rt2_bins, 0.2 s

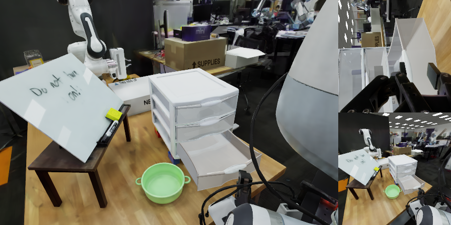R 346 84 124, 45 -87 -19, -9 16 -98, 38. Camera 204 510 594, 63 -60 -49, -70 -71 -4

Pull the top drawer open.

0 125 132 155 128 127 128 143
